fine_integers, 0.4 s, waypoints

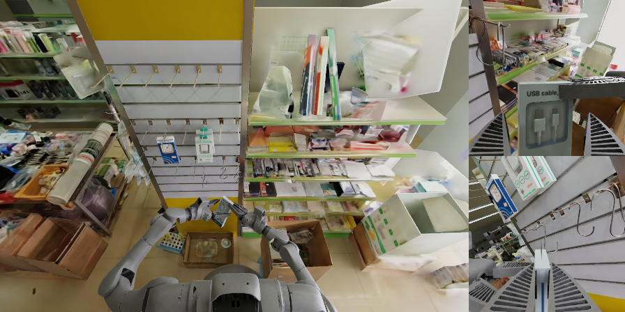R 519 20 1248, 66 75 -4, 64 -59 -50, 18. L 518 67 1218, 45 -75 -49, -82 -56 10, 114. Camera -116 6 2311, 70 0 -72, 0 -100 0
51900,2045,124837,-17683,-2932,-13304,1790,51752,6700,121829,20856,-10230,11461,11447

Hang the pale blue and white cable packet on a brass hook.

51917,2063,124844,-17674,-2924,-13318,1317,53174,4647,120612,20913,-10209,11479,11356
